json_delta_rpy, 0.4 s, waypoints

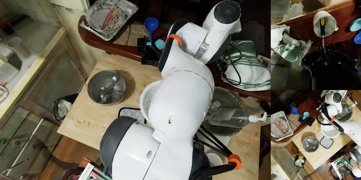R 825 27 307, 52 3 -85, 7 99 8, 7. Camera 194 41 897, 37 21 -90, 51 -86 0

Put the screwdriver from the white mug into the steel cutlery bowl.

{"arm": {"position": {"x": 1.1, "y": -0.4, "z": 114.2}, "rotation": {"roll": 0.2, "pitch": 0.4, "yaw": 0.0}, "grip": 0.00}}
